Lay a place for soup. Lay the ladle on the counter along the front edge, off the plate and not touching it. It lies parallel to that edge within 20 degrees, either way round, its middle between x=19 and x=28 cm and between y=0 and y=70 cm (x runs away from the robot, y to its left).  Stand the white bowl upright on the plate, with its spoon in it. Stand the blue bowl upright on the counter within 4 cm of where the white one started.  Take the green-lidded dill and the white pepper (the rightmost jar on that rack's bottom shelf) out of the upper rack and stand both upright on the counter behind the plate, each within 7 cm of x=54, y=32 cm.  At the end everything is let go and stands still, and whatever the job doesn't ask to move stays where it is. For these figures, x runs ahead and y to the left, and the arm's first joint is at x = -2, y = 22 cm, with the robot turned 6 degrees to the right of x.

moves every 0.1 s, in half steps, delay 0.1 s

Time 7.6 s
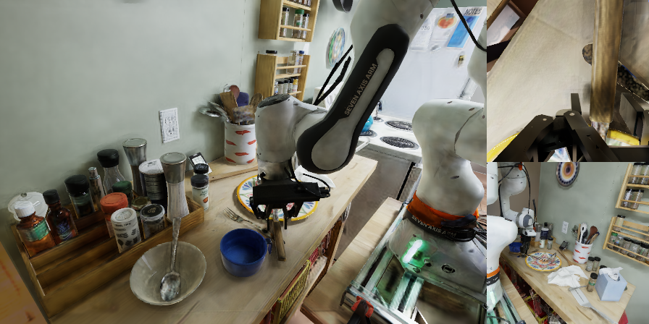C526 R530610373513599500401513501043e595455365

hold
R500500500499500498460
R498500501499500498460
R498500501499500498461
R500500500499500498472
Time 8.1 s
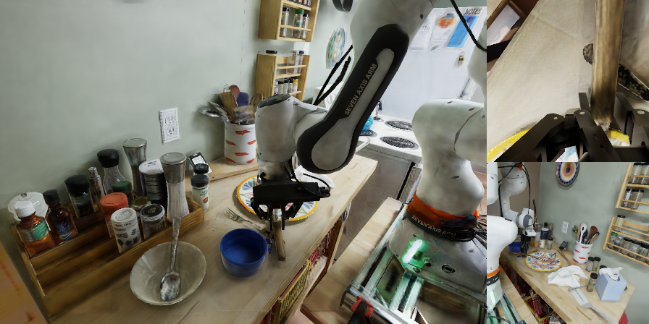C526 R531610374513599500401513501022e595455365

R500500500500500500479
R500500500500502500479
R500500500500502500479
hold
R500472500
R499446498500504500490
R512426500500516500490
R520416501503528501490
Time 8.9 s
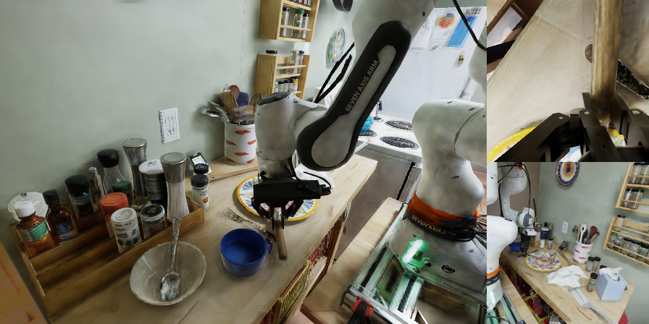C526 R531607373514599499401514502022e599454366

R538436504503540501490
R553460504503548501490
R566482502503552501490
R570496502503554501490
R569500500504554502490
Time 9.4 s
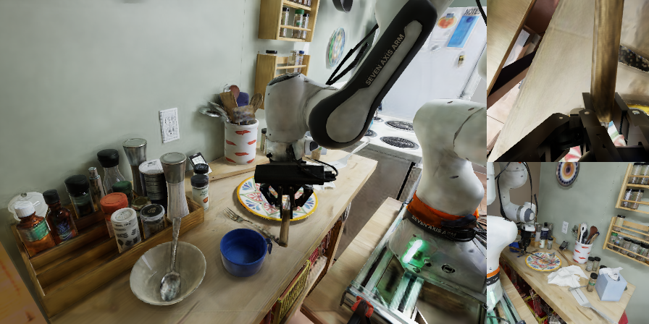C526 R538600373515599495405516528022e612451370

R564500499504554502490
R558508498505554504490
R555516497504552507490
R539514498504538507490
R527522497503526505490
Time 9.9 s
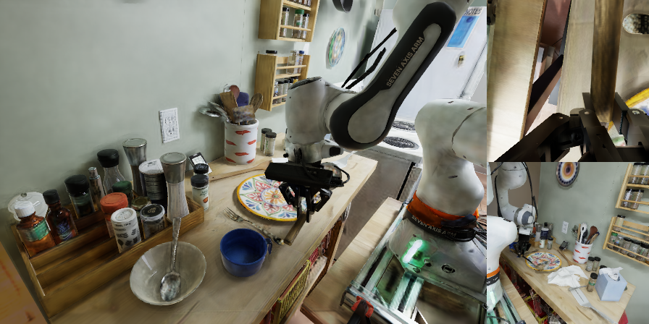C526 R550602373514599491419516556022e619451372

R514526496503516505490
R505530497505512504490
R503526498504510502490
R499528498504508502490
R496528498503506501490
